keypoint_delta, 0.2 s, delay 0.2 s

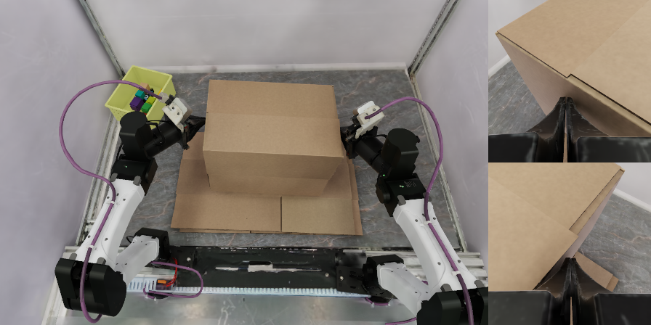R 220 717 474, -49 17 86, 85 -12 51, 0. L -139 695 499, 75 11 65, 63 16 -76, 0. Camera 977, -4 88 47, 100 4 0

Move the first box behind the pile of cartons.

R489487496476491483474491487 L511500491520499469524500473
